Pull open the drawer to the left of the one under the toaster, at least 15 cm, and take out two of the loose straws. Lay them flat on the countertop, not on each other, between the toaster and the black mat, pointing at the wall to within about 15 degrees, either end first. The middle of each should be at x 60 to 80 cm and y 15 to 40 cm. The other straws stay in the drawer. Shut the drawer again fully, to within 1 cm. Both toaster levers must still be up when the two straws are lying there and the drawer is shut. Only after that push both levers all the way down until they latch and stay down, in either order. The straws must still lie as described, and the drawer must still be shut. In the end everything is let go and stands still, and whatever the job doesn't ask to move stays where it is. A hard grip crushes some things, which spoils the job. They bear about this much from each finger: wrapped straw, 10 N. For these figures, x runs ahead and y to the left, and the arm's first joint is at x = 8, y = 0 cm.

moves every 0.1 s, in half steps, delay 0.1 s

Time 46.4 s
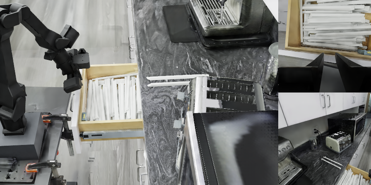C542 R439721503531592523515519403024

R450522469504500501500
R464514477504500501500
R479508487
R493502496
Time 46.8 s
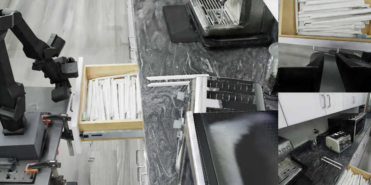C542 R431724499531592525515521403024

hold
hold
hold
hold
R502512501500500500481
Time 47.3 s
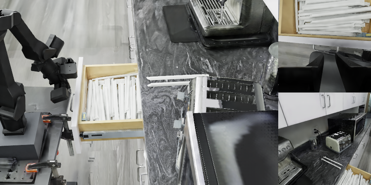C542 R431724499531592525515522404024

R502524501500500500481
R501530498500500500493
R501526498500500500506
R506522500500500500506
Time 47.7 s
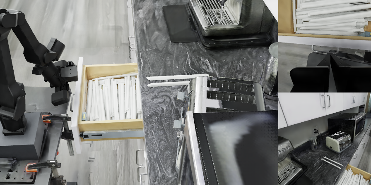C542 R431728499531592526515522404000

R510520501499500502506
R513512501499500502506
R516506500500500500505
R516502500500498500505
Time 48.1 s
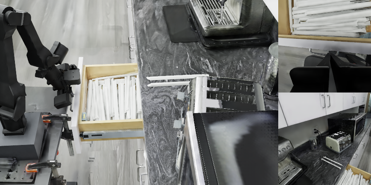C542 R434732498530592525514522403000

R517502502500498500505
R523502501500500497505
R529500504501502496505
R524498503501502496505
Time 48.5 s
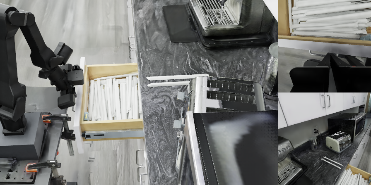C542 R437732499531592526515522404000

R527498502500500494505
R530498502500500494505
R531500504501500493505
R534500503501500493505
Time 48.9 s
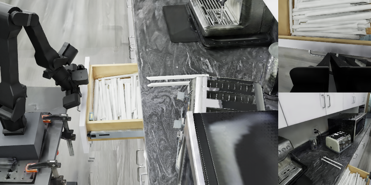C542 R442732499534591526515522404000

R533500502499500492505
R533500502498500493505
R523500501500502494505
R524498503501500496505
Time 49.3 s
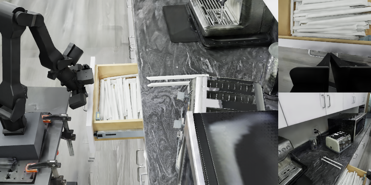C542 R448732500538589525517520404000

R528500501500500494505
R531500504500500494505
R534500503501500493505
R534500503501500493505
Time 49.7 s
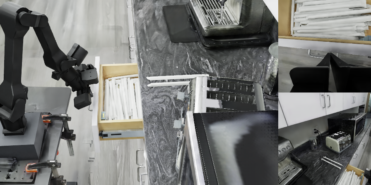C542 R453732500541588526517520404000

R533500502499500492505
R531498501500502494505
R524498503500500494505
R526498504500500494505
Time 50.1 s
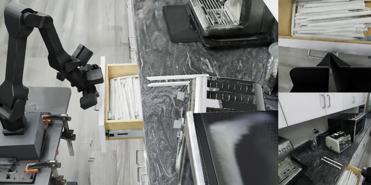C542 R459732500544586525518519404000

R530500502500500494505
R533500502501502493505
R534500503501500493505
R531500504501500493505
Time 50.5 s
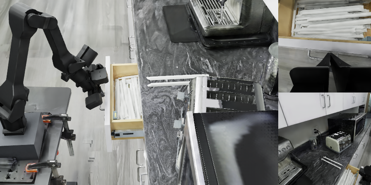C542 R464733501547584525518519403000

R533500502500500494505
R530500502500500494505
R524498503500500494505
R526498501500500494505
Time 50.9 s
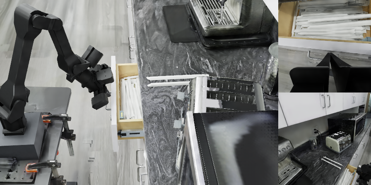C542 R470733501551582525519518404000

R530500502500500494505
R534500503501502493505
R533500502501502493505
R531498504501500493505
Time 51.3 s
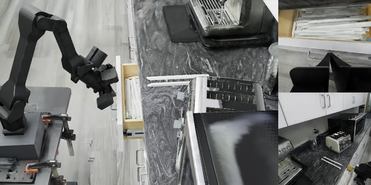C542 R476733502555580525519518403000

R533498502498500493505
R533500502498500493505
R526500501500500494505
R526500501501500496505
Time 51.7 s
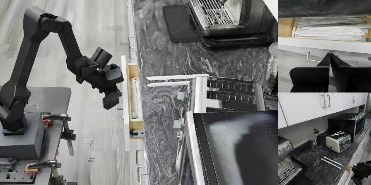C542 R482733502558578525520516403000

R527500502500500494505
R530500502501500493505
R530498502501500493505
R526498501500500494505
